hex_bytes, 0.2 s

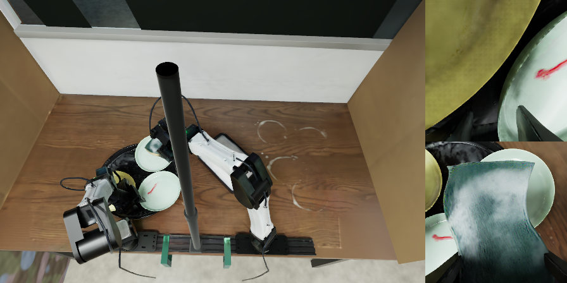R -164 820 491, -46 84 28, 52 0 85, 58. L -274 960 319, 41 90 11, 71 -40 58, 39. Camera 987, 2 84 55, 100 -3 0

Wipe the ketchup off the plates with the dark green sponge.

800800800800800800D118008008008067FE7F8A1A
